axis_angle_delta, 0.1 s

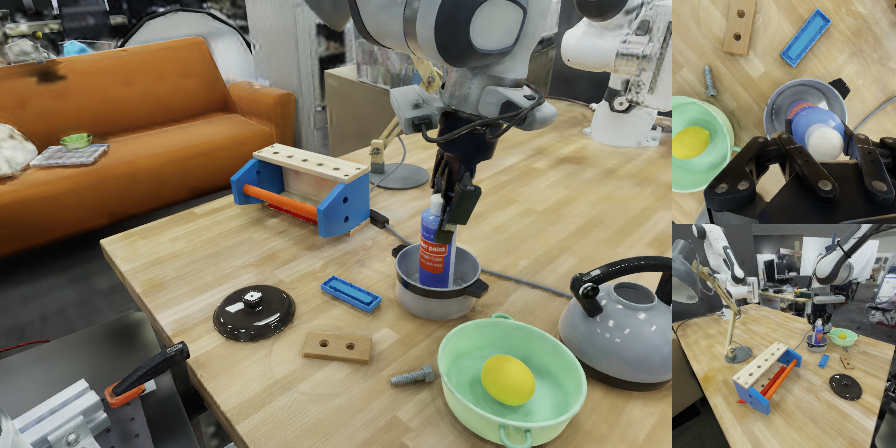R 571 69 124, -17 11 -98, 52 85 0, 50. Camera 169 -337 451, 43 75 -49, 85 -52 -5

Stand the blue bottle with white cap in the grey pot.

position: 0.1 -0.1 0.1; rotation: 0.53 -0.05 0.84 0.3; gripper: 1.0
